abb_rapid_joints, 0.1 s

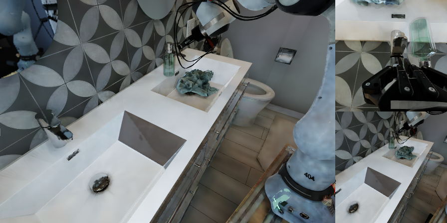R joints -25 25 8 -99 64 155 -87, 766 -207 280, 73 20 -66, -28 96 -2, 13. Camera 63 500 647, 57 -50 -65, -65 -76 0
MoveAbsJ [-25.2,25.3,8.4,-99.5,63.8,155.3,-87.5], vmax, fine, tool0;
g_MoveTo 12.5;

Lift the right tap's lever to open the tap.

MoveAbsJ [-23.8,22.9,7.6,-98.8,61.1,153.8,-82.0], vmax, fine, tool0;
g_MoveTo 13.0;
